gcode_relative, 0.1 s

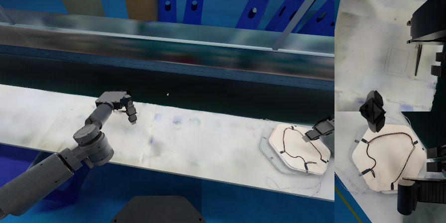R 457 -653 127, 6 31 -95, -23 93 29, 107, tips -62 -36 151, -94 -156 147, -69 -176 144, -5 -90 65. L 601 143 76, -31 -26 -91, 81 43 -40, 124, tips -62 49 146, -90 185 128, -72 216 121, -11 105 33. Camera 244 -41 623, 56 -1 -83, -1 -100 1

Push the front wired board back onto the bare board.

T1 G91 G1 X2.1 Y-9.4 Z0.8 A0.9 B1.6 C-6.7 S118.2
T1 M100 (thumb) -0.1 1.5 0.3
T1 M100 (index) -1.5 -2.1 -0.2
T1 M100 (middle) -1.4 -2.2 -0.3
T2 G91 G1 X0.0 Y0.0 Z0.0 A0.0 B0.0 C0.0 S124.2
